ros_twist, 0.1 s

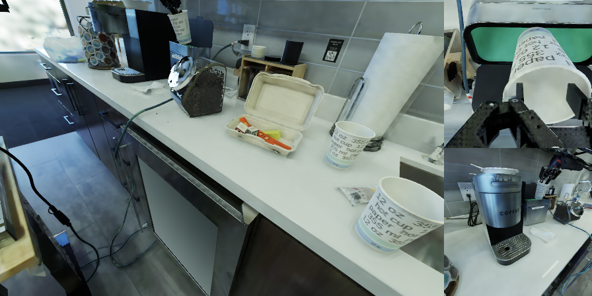R 786 112 324, 61 -11 -78, 17 99 0, 53. Camera 206 -686 302, 64 53 -56, 68 -73 9

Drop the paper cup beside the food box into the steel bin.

twist: {linear: {x: 0.049, y: -0.007, z: -0.091}, angular: {x: 0.01, y: 0.19, z: -0.01}}
gripper: {position: 0.053}
